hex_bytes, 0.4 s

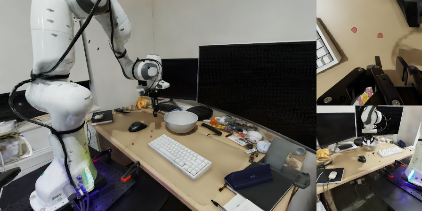R -34 385 910, -3 100 -1, -17 1 99, 30. Camera 503, -1 34 94, 100 4 0

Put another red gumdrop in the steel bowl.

88E811A227FE803802A69
